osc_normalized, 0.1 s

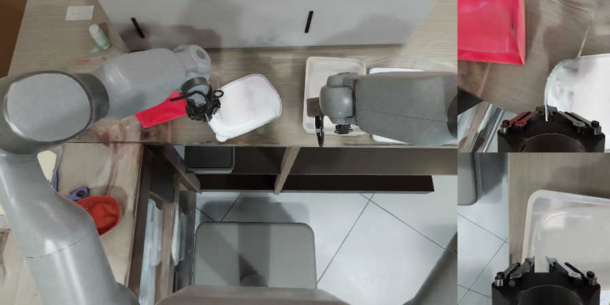R 506 -252 51, 20 -25 -95, 98 5 19, 20. L 517 135 56, 4 1 -100, 42 -91 1, 5. Camera 148 4 918, 30 7 -95, 2 -100 -7

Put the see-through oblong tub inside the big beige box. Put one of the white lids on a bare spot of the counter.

[-0.012, 0.013, 0.070, 0.006, -0.002, 0.000, 0.53, 0.009, -0.005, -0.052, 0.000, 0.000, 0.000, 1.00]
